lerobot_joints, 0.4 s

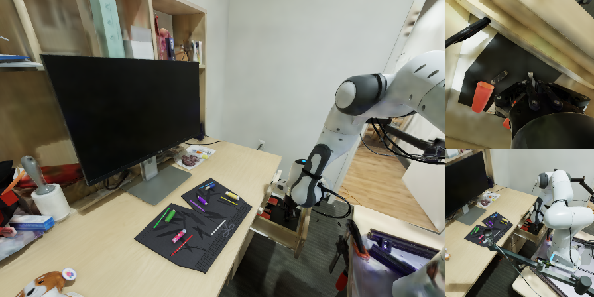R joints -51 69 1 -109 -27 178 -57, 344 -356 -191, -1 0 -100, -57 82 1, 12. Camera 277 390 526, 49 -75 -45, -82 -57 6
{"j1.pos": -50.8, "j2.pos": 69.2, "j3.pos": 0.9, "j4.pos": -109.3, "j5.pos": -26.8, "j6.pos": 178.4, "j7.pos": -57.5, "grip.pos": 13}

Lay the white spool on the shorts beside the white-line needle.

{"j1.pos": -51.0, "j2.pos": 53.8, "j3.pos": 2.1, "j4.pos": -123.2, "j5.pos": -27.2, "j6.pos": 177.2, "j7.pos": -56.9, "grip.pos": 0}
